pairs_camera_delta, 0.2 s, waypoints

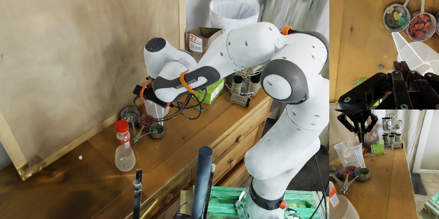R -2 -28 1352, 7 52 85, -87 -39 31, 8. Camera 1091, 0 -71 -71

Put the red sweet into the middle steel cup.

position x=-50 y=+5 z=+5 rotation rx=-0.6 ry=+1.3 rz=+2.3 grip=-8
